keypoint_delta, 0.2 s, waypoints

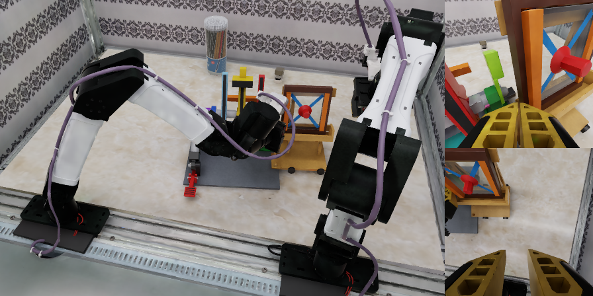R 301 507 615, 2 91 41, 100 0 -5, 22. L 135 633 729, 53 34 78, 83 -1 -56, 0. Camera 755, 0 70 71, 100 1 0

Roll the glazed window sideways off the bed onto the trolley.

R500500500501501500501501500 L506503500501504499501504499
